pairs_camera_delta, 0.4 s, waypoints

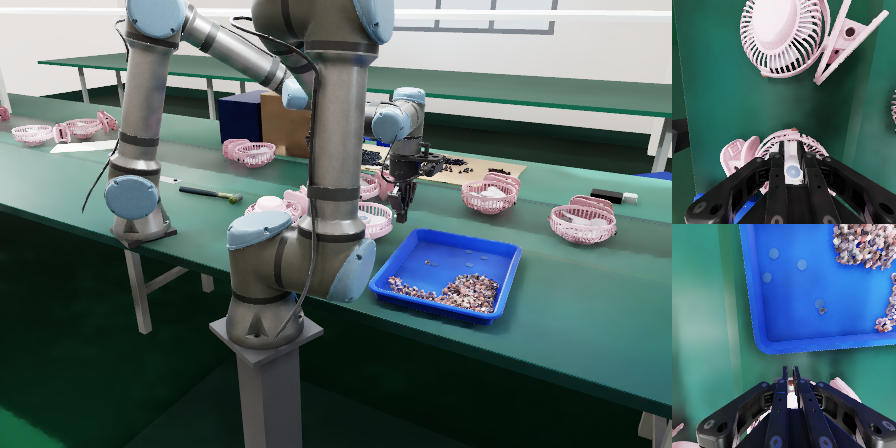R 169 -17 1331, 0 92 39, -50 34 -80, 10. L 6 -69 1398, -7 96 27, 43 -22 88, 22. Camera 591, 0 -92 -40

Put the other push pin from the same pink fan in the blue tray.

R: position x=-43 y=-26 z=+13 rotation rx=+0.0 ry=-2.1 rz=-0.9 grip=-10 | L: position x=-29 y=+21 z=+24 rotation rx=+0.3 ry=-2.0 rz=-0.8 grip=-1
